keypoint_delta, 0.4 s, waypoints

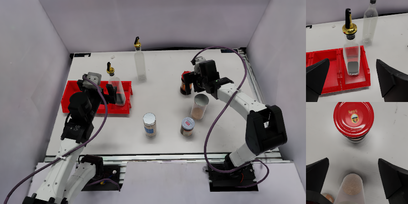R 181 811 591, -24 69 68, 95 0 32, 86. L -228 669 496, 20 11 97, 98 0 -20, 86. Camera 952, -3 85 52, 100 4 0

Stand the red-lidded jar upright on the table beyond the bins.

R496492509496494504494493508 L498515492502518499492517499
